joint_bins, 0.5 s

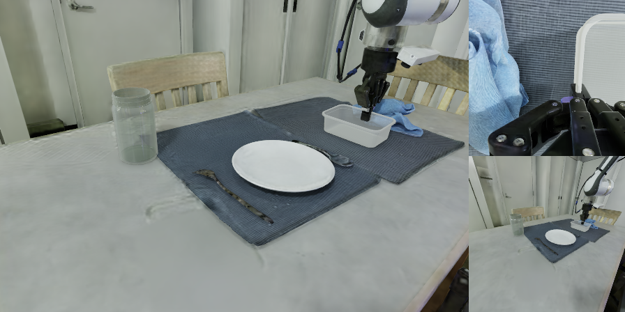R joints -23 30 -1 -119 0 149 -25, 531 -231 47, -3 0 -100, -1 100 0, 3. Camera 180 517 321, 66 -58 -47, -64 -76 4

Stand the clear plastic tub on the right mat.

130 128 126 129 129 126 127 1
